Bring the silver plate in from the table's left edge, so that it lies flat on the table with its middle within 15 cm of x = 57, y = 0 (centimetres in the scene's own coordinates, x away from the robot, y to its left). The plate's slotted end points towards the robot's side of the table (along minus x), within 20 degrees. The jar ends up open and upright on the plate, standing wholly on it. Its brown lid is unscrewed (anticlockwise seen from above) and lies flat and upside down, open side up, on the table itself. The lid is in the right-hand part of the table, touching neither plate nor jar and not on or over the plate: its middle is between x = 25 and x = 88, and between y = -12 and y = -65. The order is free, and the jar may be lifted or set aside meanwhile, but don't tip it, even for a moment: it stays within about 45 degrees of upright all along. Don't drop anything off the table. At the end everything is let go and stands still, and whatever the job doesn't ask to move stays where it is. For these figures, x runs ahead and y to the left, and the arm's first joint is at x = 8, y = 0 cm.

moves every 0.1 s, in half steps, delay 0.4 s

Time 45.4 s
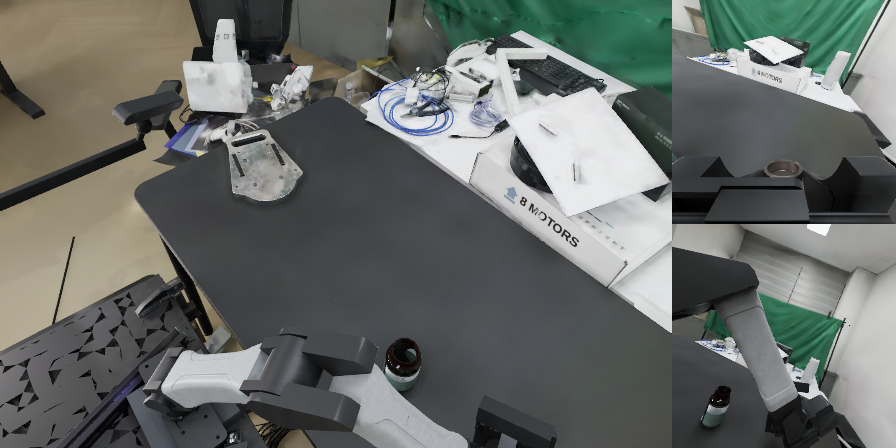C550 R570699305558528577582479446051

R449606514544502549490
R461580507530502535490
R470564502518500524490
R475562498514500520490
R478562495509500516490
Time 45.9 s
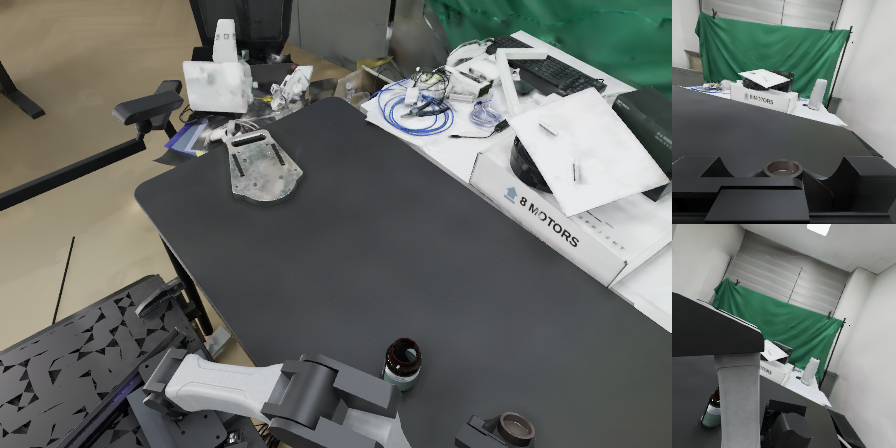C550 R569703306564502577576485437051

R479558494508500512490
R484550493505500509490
R485546492504500507490
R485542492504500507490
R485538492504500507490
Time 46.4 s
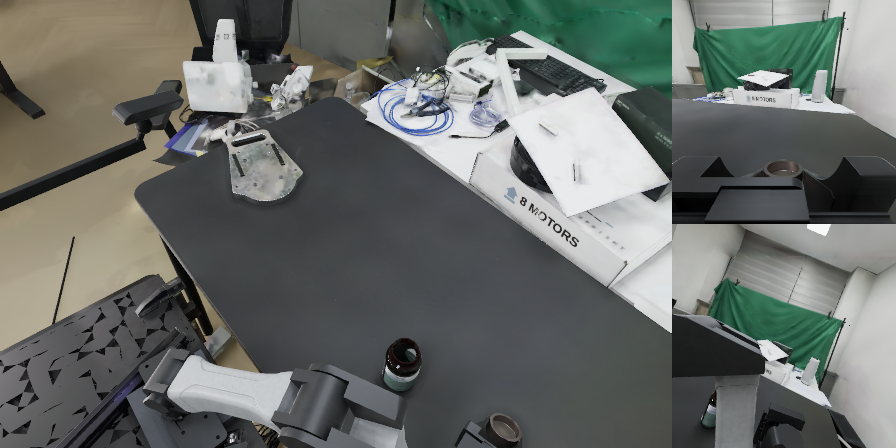C550 R567709307564501577577498436051

R485538492504500507490
R485536492504500507490
R485536492504500507490
R485538492504500507490
R486532493502500506490
R490518498
R496504501
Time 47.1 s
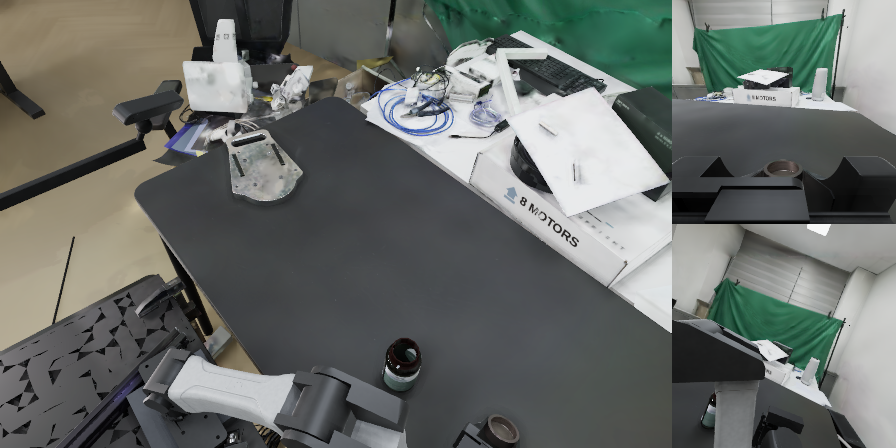C550 R567710307564502577577499436051

R497506503501500502524
R498504501501500502524
R497506503501500502523
hold
hold
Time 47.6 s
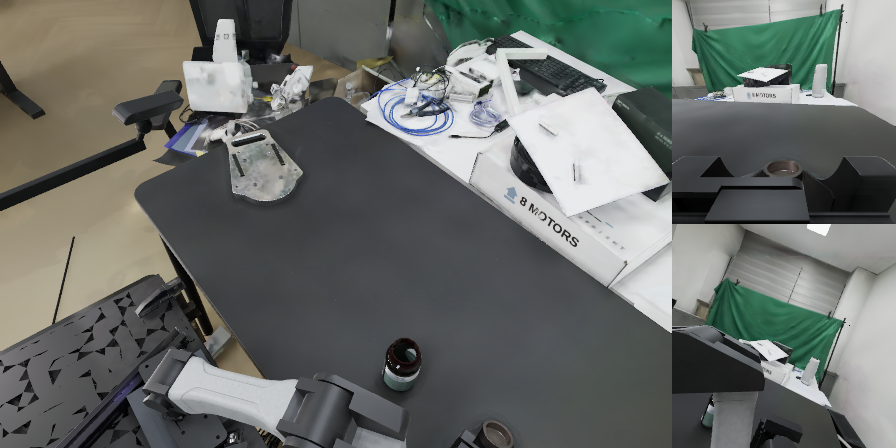C550 R565714306564502577577502436052

hold
hold
R500490500
R500482500
R500458500498502501500
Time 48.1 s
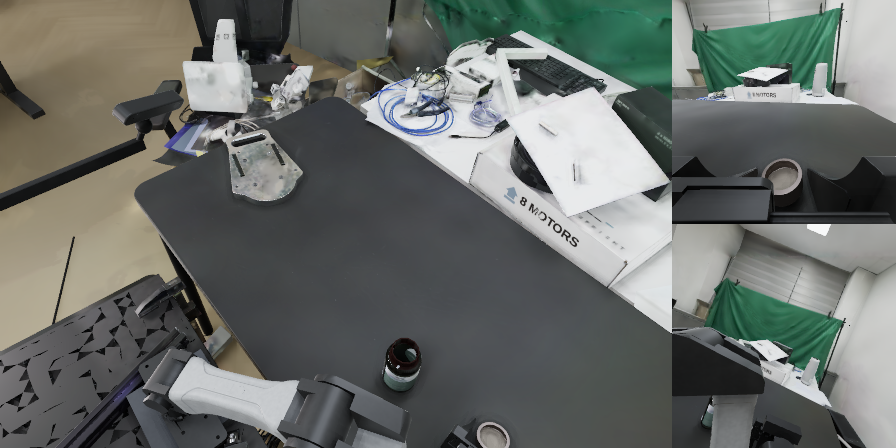C550 R565715306564502577577503436075

R498434501495502504500
R500392503487506503500
R507358502477510501500
R513332502465514496500
R515326506455516493500
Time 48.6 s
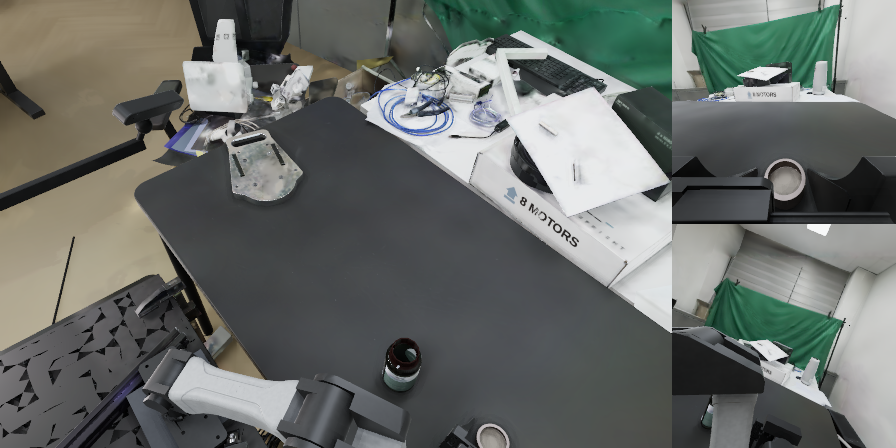C550 R564715307564504577577507436075

R506348529452514493460
R498374544454512495460
R490414556462510495460
R482444562469508497463
R473464564476508502485
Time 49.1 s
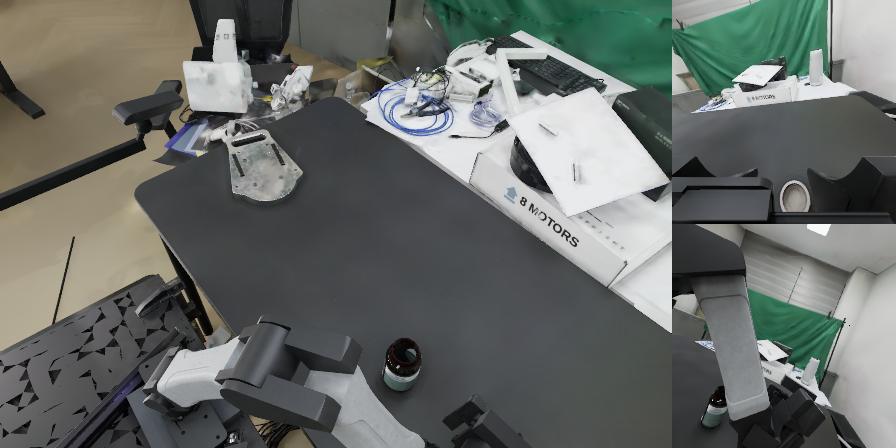C550 R561691308565521573571517431067

R466478568480506504500
R466476571483506501500
R463474574486506502500
R470476554490506503500
R469476553490508503500
